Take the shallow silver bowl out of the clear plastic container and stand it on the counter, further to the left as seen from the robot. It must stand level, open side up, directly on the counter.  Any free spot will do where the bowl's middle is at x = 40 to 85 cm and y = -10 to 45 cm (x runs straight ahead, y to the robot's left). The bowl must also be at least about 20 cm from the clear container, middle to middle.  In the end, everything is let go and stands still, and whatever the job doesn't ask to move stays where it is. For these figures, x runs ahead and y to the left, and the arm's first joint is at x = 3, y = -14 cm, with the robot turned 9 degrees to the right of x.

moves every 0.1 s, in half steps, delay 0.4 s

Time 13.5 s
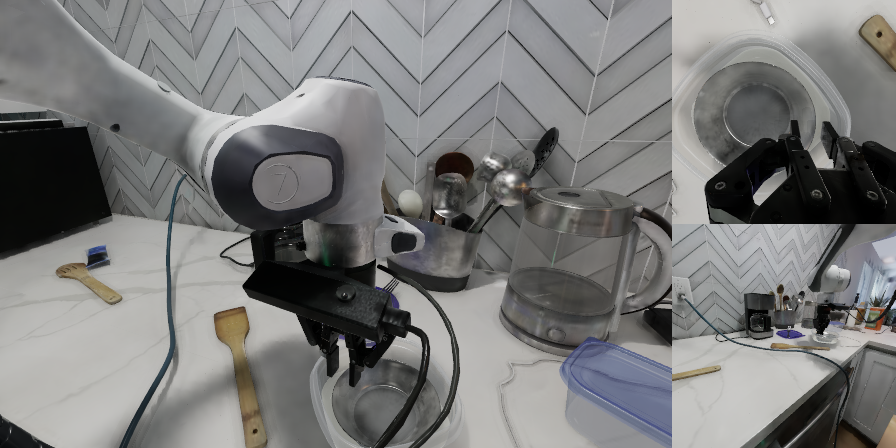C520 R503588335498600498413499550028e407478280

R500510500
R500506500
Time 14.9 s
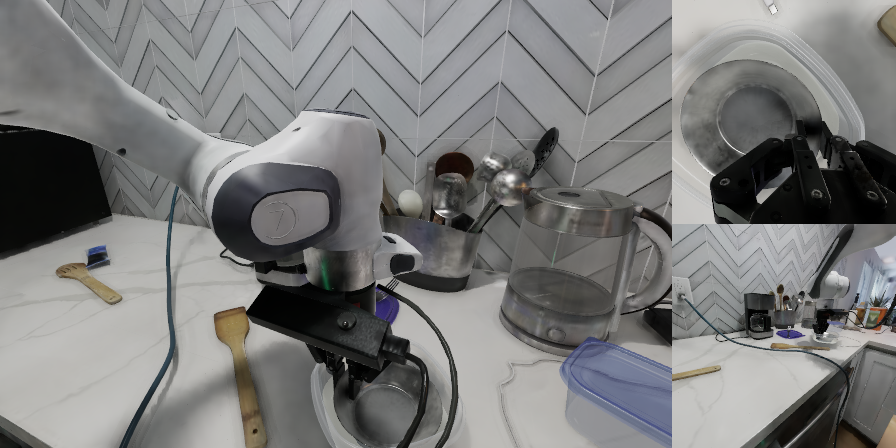C520 R504593335500600500413500549018e408479281

R484434496489500490490
R483420494483502480485
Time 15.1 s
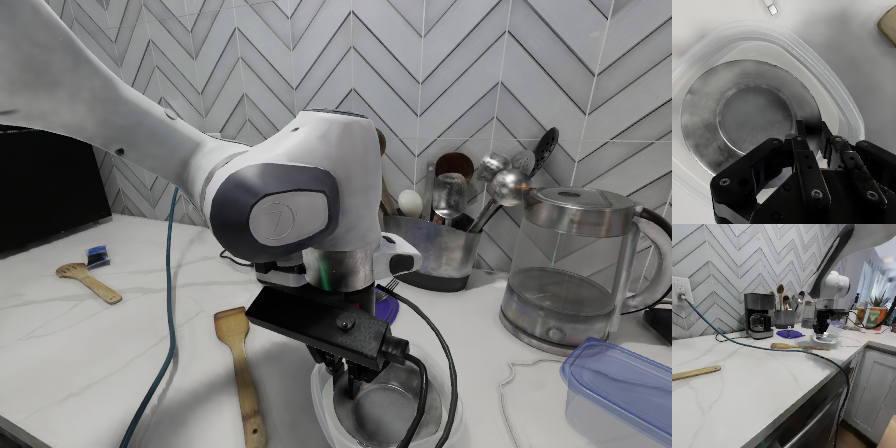C520 R504593335501600500413500549018e408478281

R484412496478504471488
R485408497475506466492
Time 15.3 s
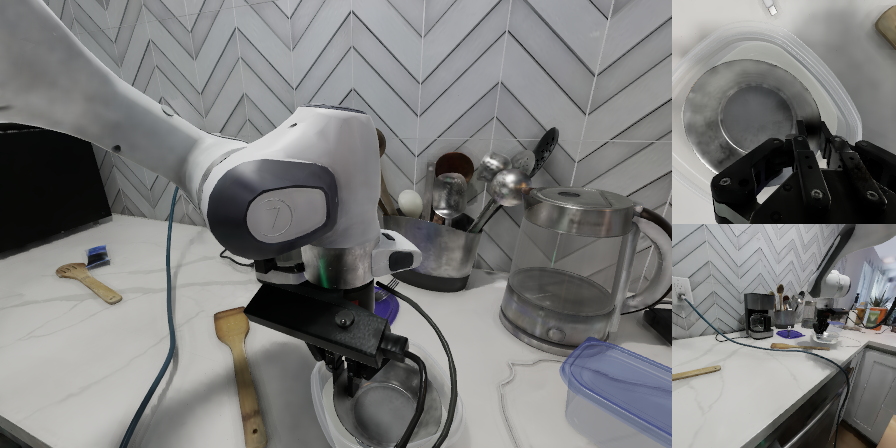C520 R504591335501600501413501549016e407478280

R492412498477506469500
R502414496481508472500
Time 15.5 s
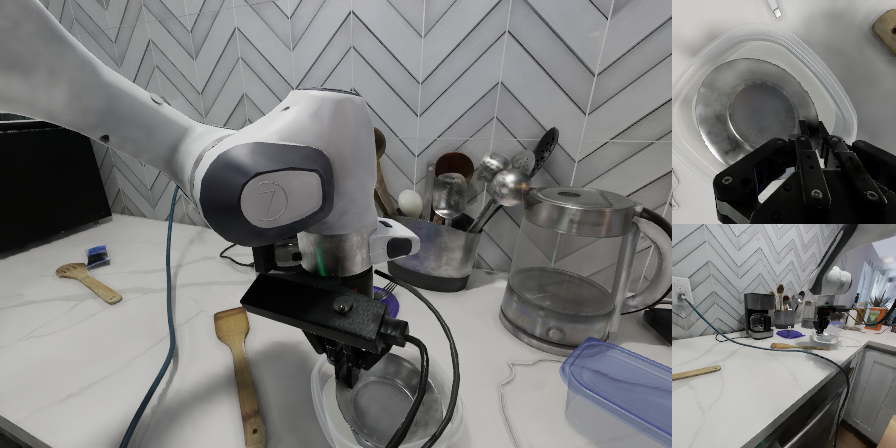C520 R505587335505600500412504547011e406477278

R506434494488508479500
R507454492493508488497
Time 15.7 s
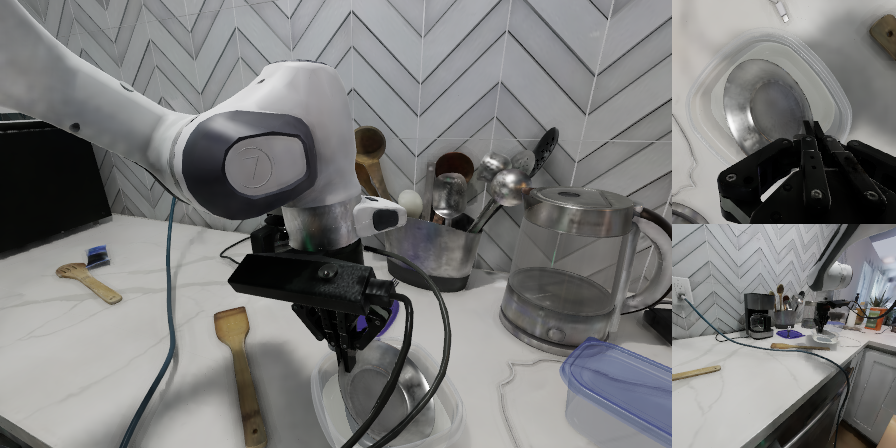C520 R504581335513599495412514546004e402475276

R504472491494508494497
R504480491495508496497
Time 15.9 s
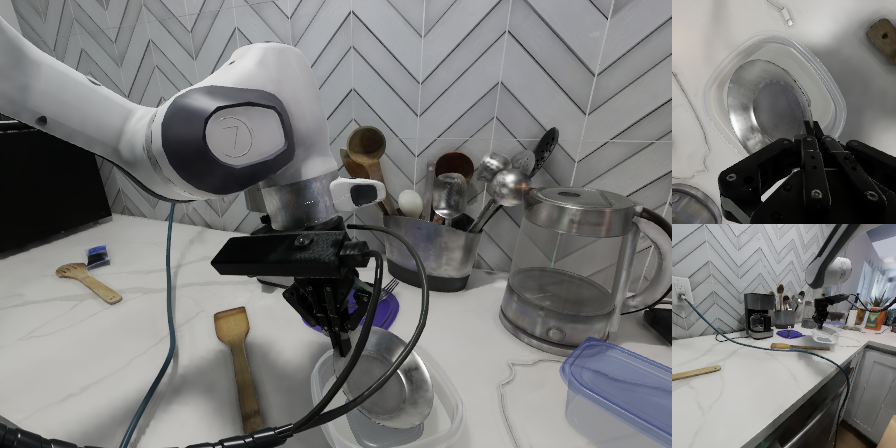C520 R503575335520597490413523545003e399474274

R504482491495508496497
R505482493495508496497
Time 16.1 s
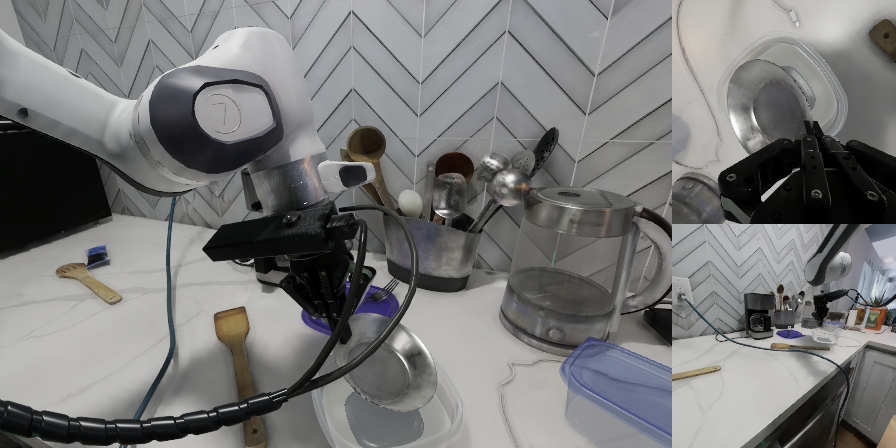C520 R504571336525596488415528544003e398473272

R504482495495506496497
R504484500
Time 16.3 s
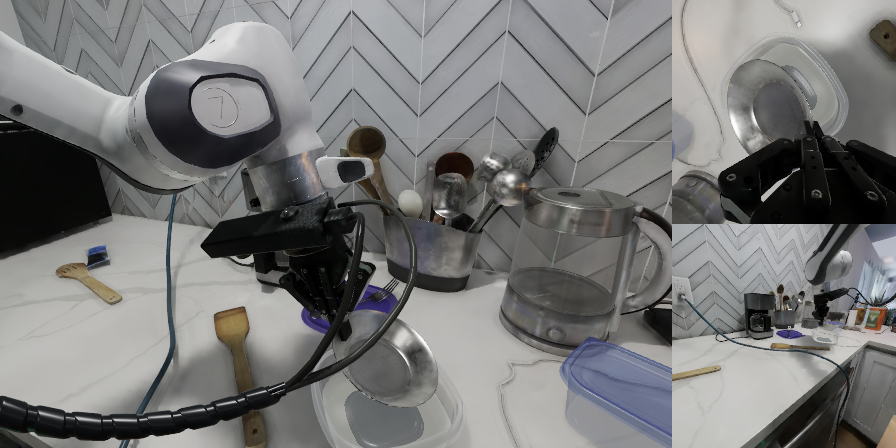C520 R504571335525596488415528544003e397473272

R504488502
R504494502
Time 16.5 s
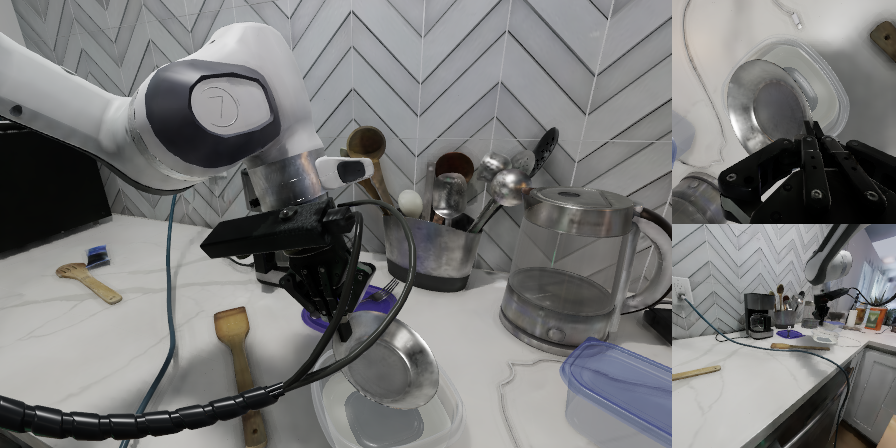C520 R504571335526596487416529545003e397473272

R504500500
R503502501
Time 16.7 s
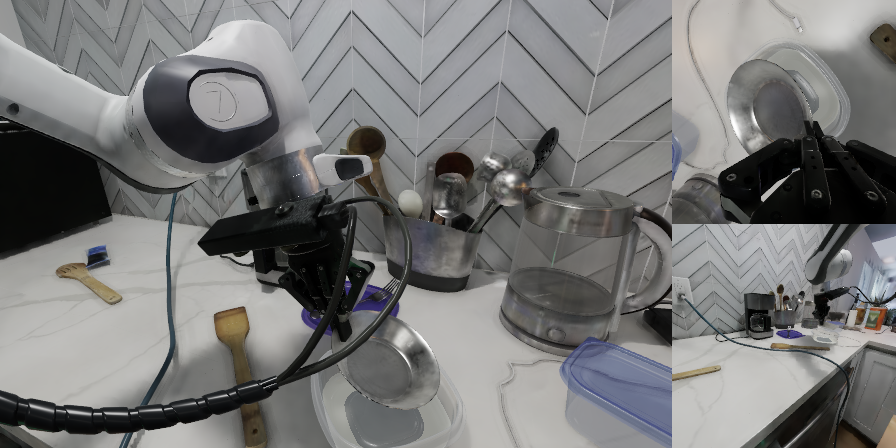C520 R504570334526595485416530546003e397473272

R503504501
R501504502
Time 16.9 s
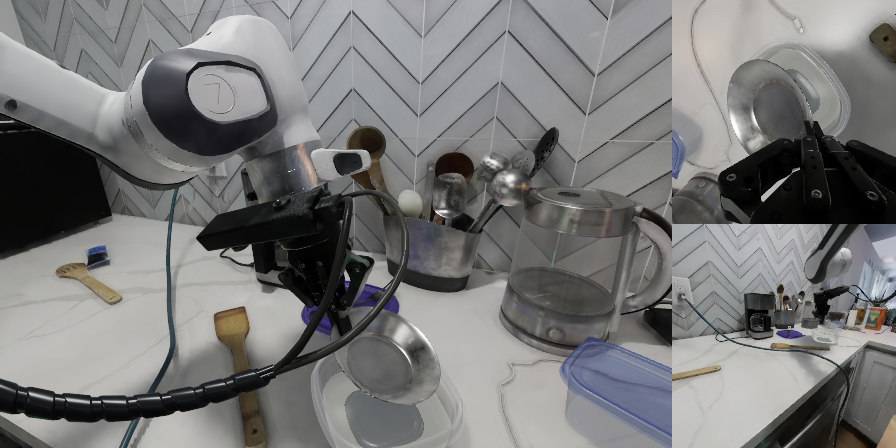C520 R504568334527595485417531546003e397473272

R501504502
R501504502
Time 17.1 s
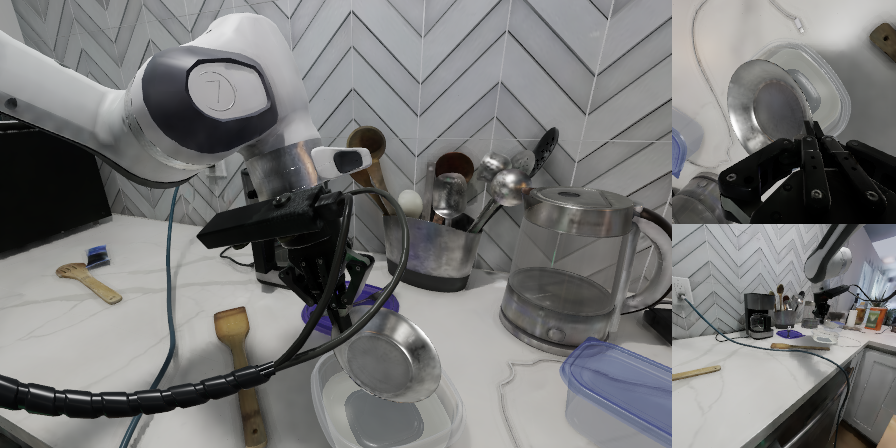C520 R504568334527595484417531547003e397473272

R503504501
R503504501
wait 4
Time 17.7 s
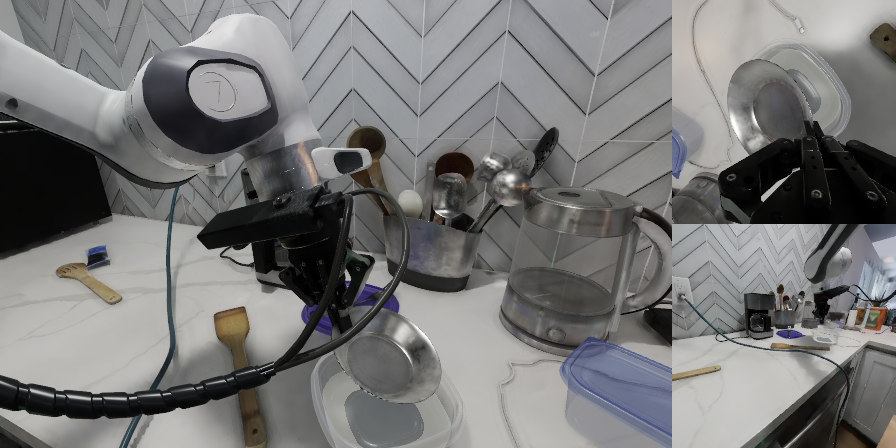C520 R504568334527595484417531546003e397473272

hold
hold
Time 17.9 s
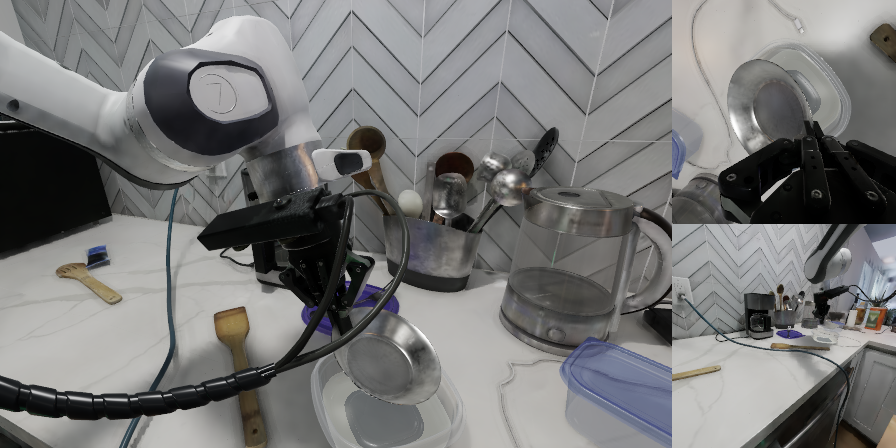C520 R504569334527595484417531546003e397473272

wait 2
R477498509
R455496515499500498497
R427494522497500495497
R403492524496500493497
R399492517499500494497
R394490513499502494497
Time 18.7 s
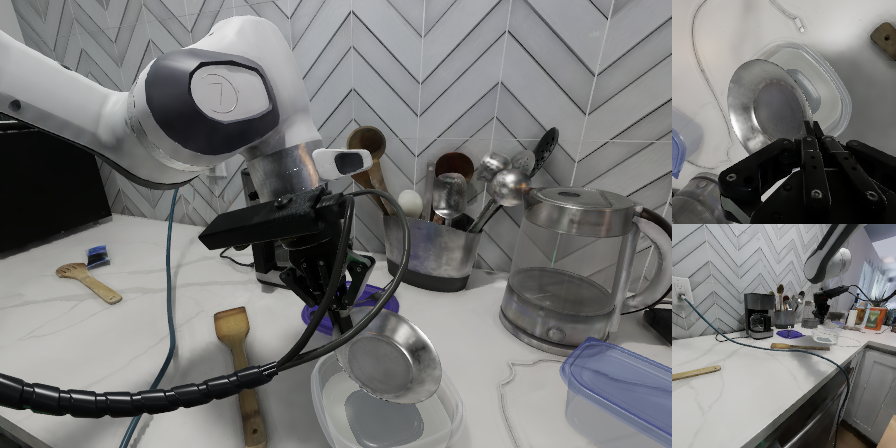C520 R504569335527595484417531546003e397473272

R393492507498502492497
R388492507497502490497
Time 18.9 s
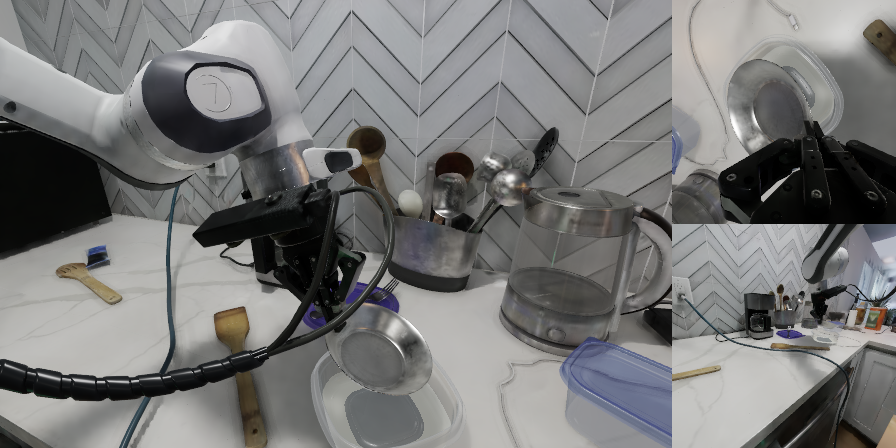C520 R501569338529594483417533545003e396473272

R410496501498502492497
R410498501498502492497
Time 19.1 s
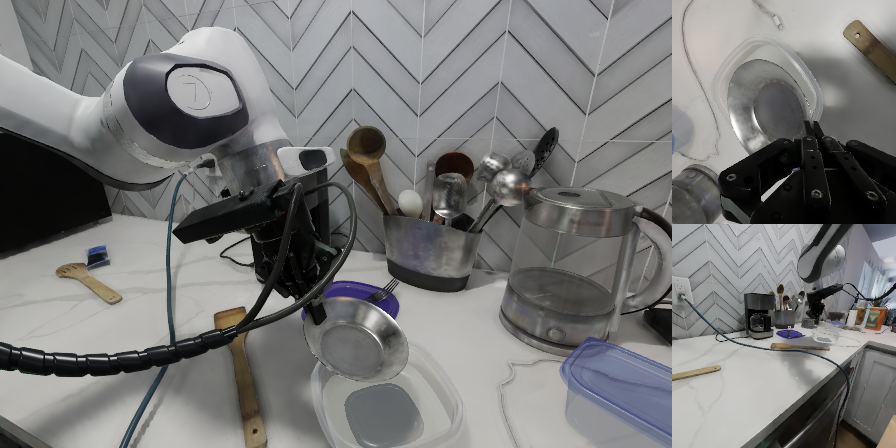C520 R494568341530594482418535545003e394472271

R409498502497502490497
R399500506494502490497
